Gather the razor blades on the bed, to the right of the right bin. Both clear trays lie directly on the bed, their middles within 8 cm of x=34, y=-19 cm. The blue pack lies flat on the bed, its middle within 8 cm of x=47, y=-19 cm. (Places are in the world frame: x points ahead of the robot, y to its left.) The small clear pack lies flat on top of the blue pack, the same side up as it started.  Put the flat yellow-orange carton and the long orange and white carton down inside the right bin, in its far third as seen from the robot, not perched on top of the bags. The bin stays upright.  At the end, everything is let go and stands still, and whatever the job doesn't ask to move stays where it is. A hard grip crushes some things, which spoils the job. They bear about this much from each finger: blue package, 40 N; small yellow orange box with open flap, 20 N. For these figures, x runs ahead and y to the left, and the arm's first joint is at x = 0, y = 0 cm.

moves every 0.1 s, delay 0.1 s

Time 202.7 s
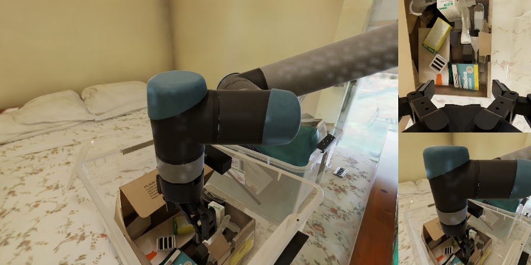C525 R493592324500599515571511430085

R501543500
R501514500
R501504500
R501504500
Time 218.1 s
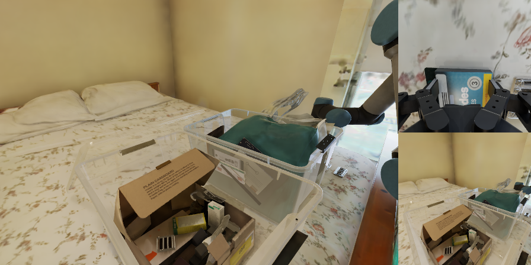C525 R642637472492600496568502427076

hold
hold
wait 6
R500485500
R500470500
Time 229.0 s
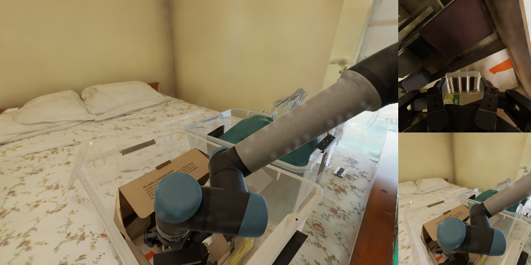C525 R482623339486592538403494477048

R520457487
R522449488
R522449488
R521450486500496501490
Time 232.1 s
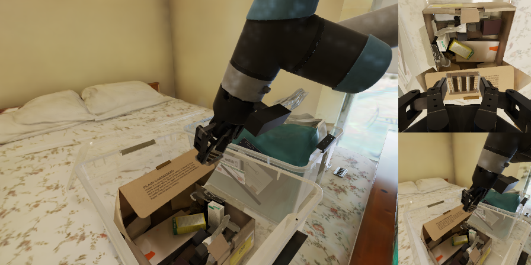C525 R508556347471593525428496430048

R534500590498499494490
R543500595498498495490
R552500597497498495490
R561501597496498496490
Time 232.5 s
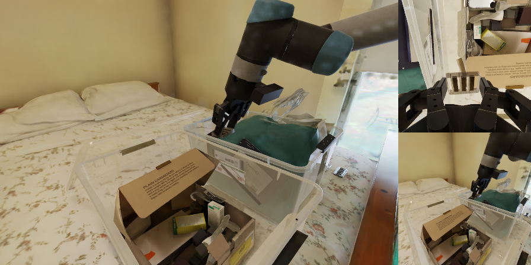C525 R520556380477595522429499429048

R569501595496498497490
R577501591496497498490
R584501584496497499490
R589502576497497500490
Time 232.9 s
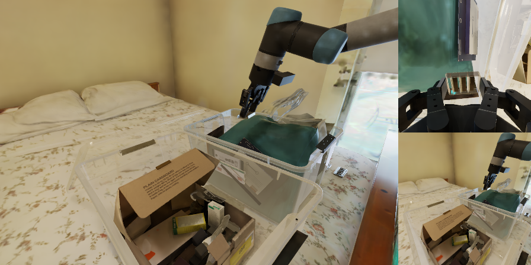C525 R546556415480596517432498427048

R592503567497498501490
R594503558498498503490
R594502549499498504490
R593502540500498505490
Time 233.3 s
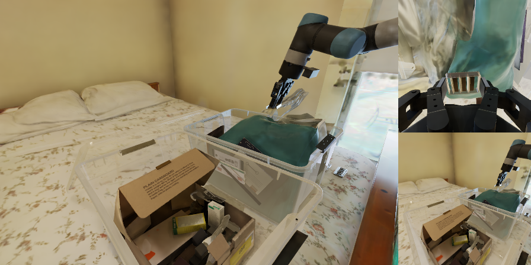C525 R575556437478597513434495425048

R589503532501498504490
R586504525502499505490
R580504518504499505490
R575503512505499505490
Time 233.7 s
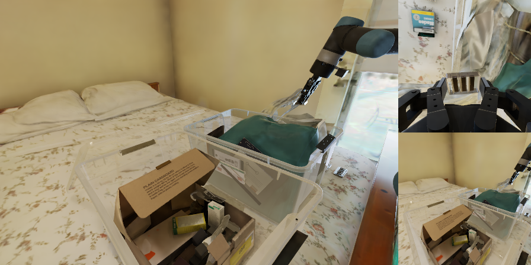C525 R611556452471595515436492424048

R568503507505499504490
R561504504505500504490
R554504501505500503490
R546504499505500502490
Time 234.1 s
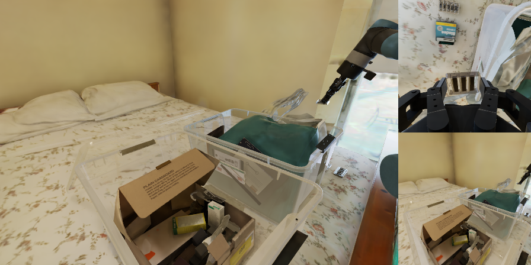C525 R636557455466592521437494423048

R538503498505500502490
R530503498504501502490
R522503498503501501490
R513503498
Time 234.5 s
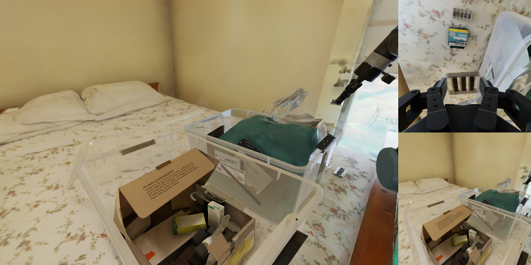C525 R649557454464589527437497423048

R505503498
R501502499
hold
hold
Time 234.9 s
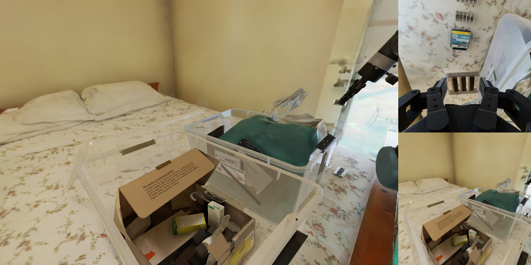C525 R652558454464589528437498423048

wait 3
R500503502
R500510507
R501520514
R501531520
R499541524
R497550526
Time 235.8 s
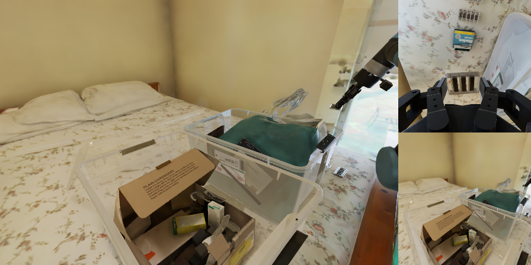C525 R652566459464589528437498423048

R495558526
R492563523
R489567519
R486568514
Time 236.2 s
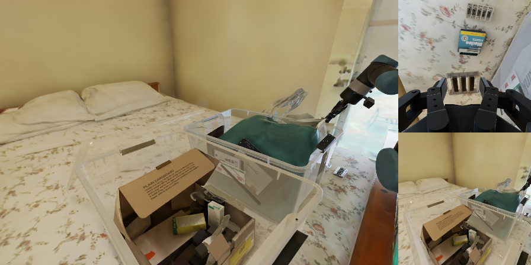C525 R651583468464589528437498423048

R485568509
R483566504
R483561499
R483555494
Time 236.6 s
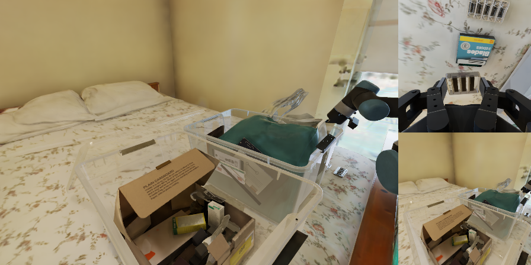C525 R646608472464589528437498423048

R485547492500500499490
R487539491
R490529492
R493518494
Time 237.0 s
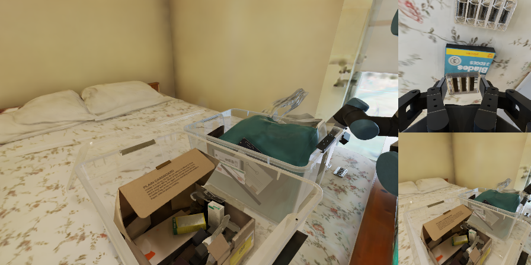C525 R640627469464589528437499423048

R496508497
R499503499
R500501500
hold
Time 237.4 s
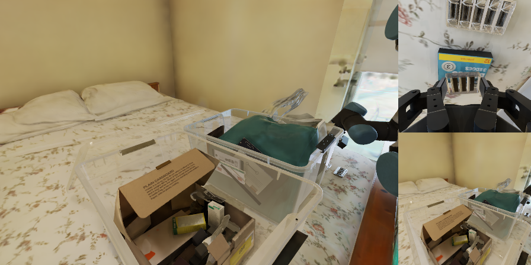C525 R638630468464589528437499423048

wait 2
R499501500
R499502500
R500503500
R500503500
R500503500
R500503500
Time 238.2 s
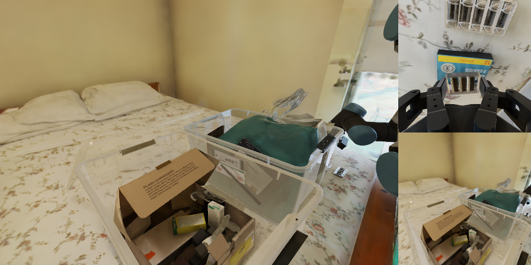C525 R638631468464589528437499423048

R500503500
R500502500
R500502500
R500502500
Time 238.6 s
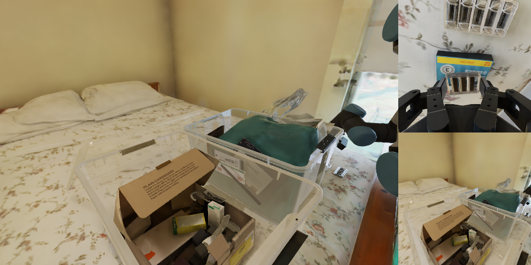C525 R638632468464589528437499423048

R500503500
R500503500
R500503500
R500503500
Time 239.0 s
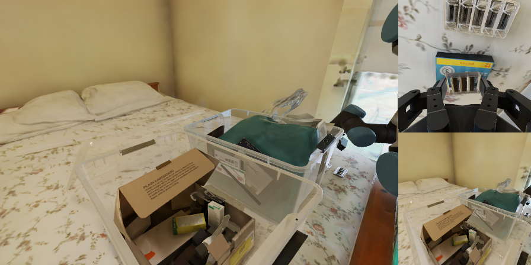C525 R638633468464589528437499423048

R500503500
R500503500
R500503500
R500503500
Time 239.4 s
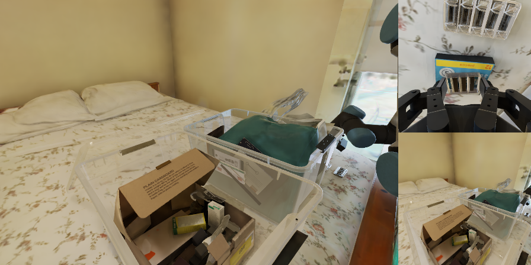C525 R638634468464589528437499423048

R500500500
R500500500
R500499500
hold
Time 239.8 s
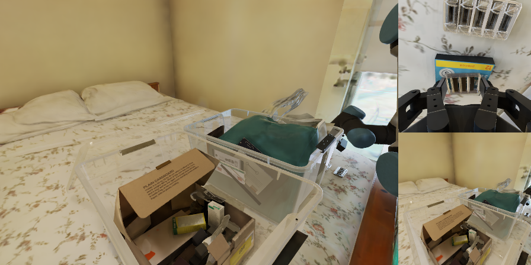C525 R638634468464589528437499423048

R500499500500500500514
R500500500500500500514
R500500500500500500514
R500499500500500500510
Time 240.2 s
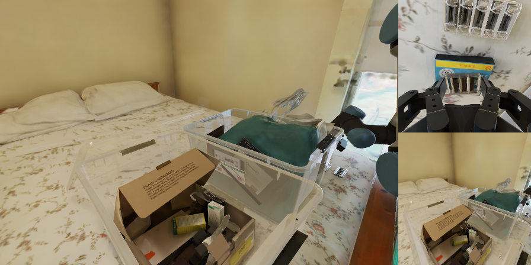C525 R638634468464589528437499423057

hold
hold
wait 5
R500485500
R500470500
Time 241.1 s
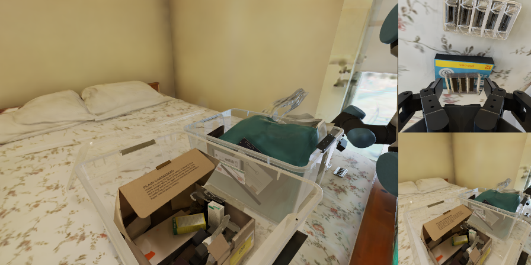C525 R638634468464589528437499423062

R504452496500500500523
R508445491500500500523
R512440488500500500522
R512440487501500500510
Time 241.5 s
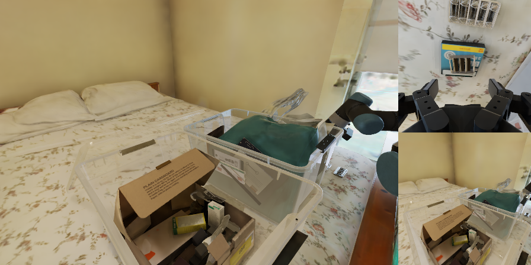C525 R640616466464589527437498423080

R512440487
R512440488
R512440488
R512440488
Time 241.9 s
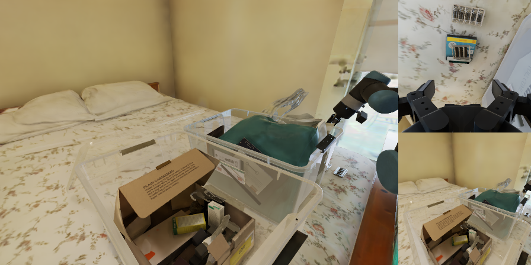C525 R644597462465589528437499423085

R508461493
R503483498
hold
hold
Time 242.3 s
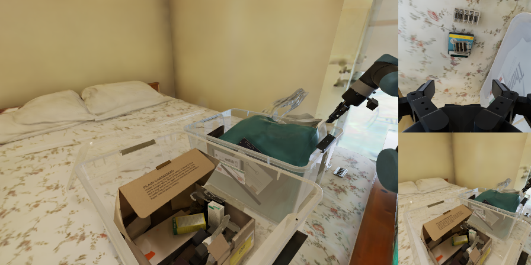C525 R647582459465589528437499423085

hold
hold
hold
hold
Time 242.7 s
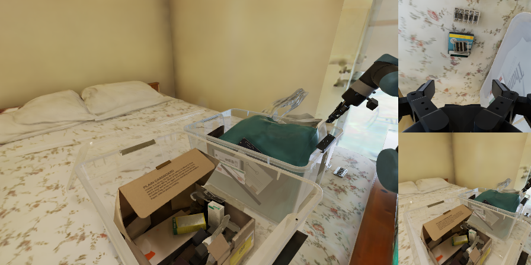C525 R646582459464589528437499423085

hold
hold
hold
hold
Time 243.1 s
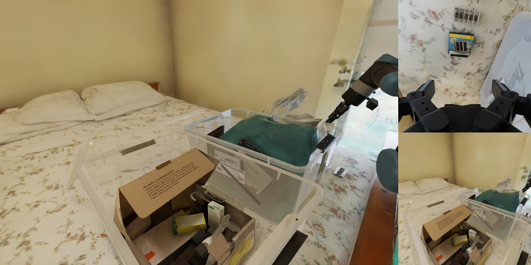C525 R646582459464589528437499423085

hold
hold
hold
hold
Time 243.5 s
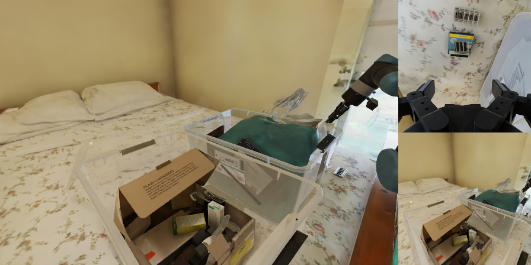C525 R646582459464589528437499423085

done
